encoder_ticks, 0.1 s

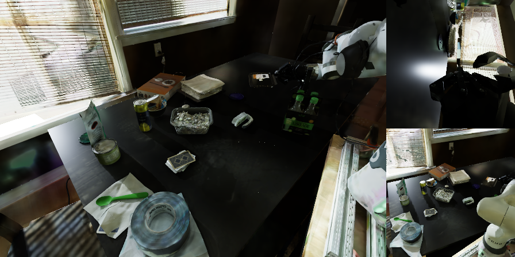R joints -67 90 -15 -35 96 84 -37, 474 -603 119, 90 42 -12, 8 11 99, 3. Camera 205 496 530, 49 -63 -60, -80 -60 -3
1282,3078,1876,1655,3142,3000,1623,3

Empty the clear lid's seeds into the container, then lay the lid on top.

1314,3066,1893,1632,3122,2997,1603,0
